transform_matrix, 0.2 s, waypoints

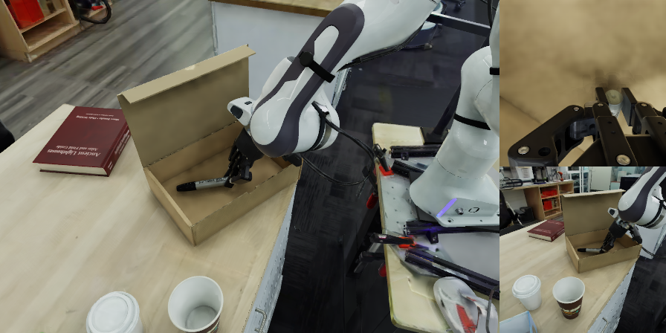R 548 102 27, 43 13 -89, -30 96 0, 20. Camera 404 617 640, 12 -68 -73, -98 -17 0
matrix: -0.855 -0.295 0.427 0.548 -0.264 0.955 0.132 0.102 -0.447 0.000 -0.894 0.027; gripper: 0.020

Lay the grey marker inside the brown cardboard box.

matrix: -0.854 -0.295 0.429 0.548 -0.263 0.956 0.133 0.102 -0.449 0.001 -0.894 0.030; gripper: 0.000
